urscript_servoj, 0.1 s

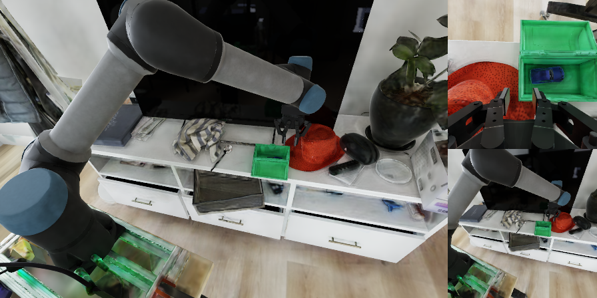R joints -218 -36 69 -111 -104 -228, 614 -384 97, -31 -6 -95, -20 98 1, 32. Camera -35 -472 692, 61 37 -70, 43 -90 -10
servoj([-3.8054, -0.6233, 1.2038, -1.9388, -1.8091, -3.9863])
rq_move(158)

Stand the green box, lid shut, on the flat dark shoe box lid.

servoj([-3.7979, -0.6378, 1.2295, -1.9507, -1.8071, -3.9748])
